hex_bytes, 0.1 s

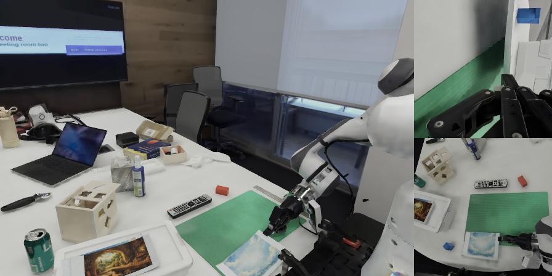R 225 618 745, -73 40 -55, -33 -91 -23, 1. Camera 662, 1 34 94, 100 -2 0

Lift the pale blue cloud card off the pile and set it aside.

8037FC7FC800800800FF2
